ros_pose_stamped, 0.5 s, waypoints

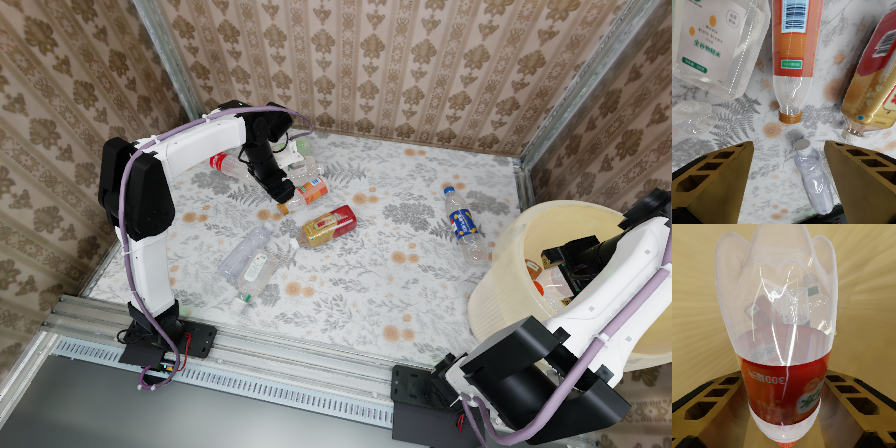R 185 -450 236, 15 -5 -99, -91 -40 -12, 53. L 382 154 112, 9 -7 -99, -62 -79 0, 72. Camera -92 -100 751, 53 10 -84, 19 -98 0
right_pose: {position: {x: 0.1850, y: -0.4501, z: 0.2363}, orientation: {x: -0.834, y: 0.546, z: -0.077, w: 0.023}}
right_gripper: {position: 0.0525}
left_pose: {position: {x: 0.3824, y: 0.1540, z: 0.1122}, orientation: {x: 0.944, y: -0.326, z: 0.052, w: 0.019}}
left_gripper: {position: 0.0718}

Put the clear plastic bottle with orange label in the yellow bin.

right_pose: {position: {x: 0.1576, y: -0.4623, z: 0.1633}, orientation: {x: -0.734, y: 0.679, z: 0.008, w: -0.017}}
right_gripper: {position: 0.0119}
left_pose: {position: {x: 0.3826, y: 0.1546, z: 0.1123}, orientation: {x: 0.944, y: -0.325, z: 0.053, w: 0.017}}
left_gripper: {position: 0.0711}
